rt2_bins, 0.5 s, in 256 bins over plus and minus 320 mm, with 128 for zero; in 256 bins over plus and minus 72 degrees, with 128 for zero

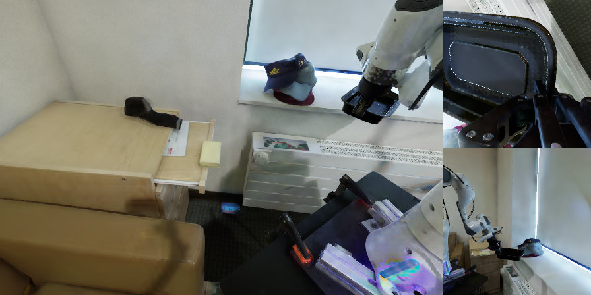R 303 -290 157, 14 -46 -88, -20 85 -48, 9. Camera 66 411 477, 62 -45 -64, -55 -83 7

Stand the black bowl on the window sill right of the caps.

0 154 80 124 128 128 134 254
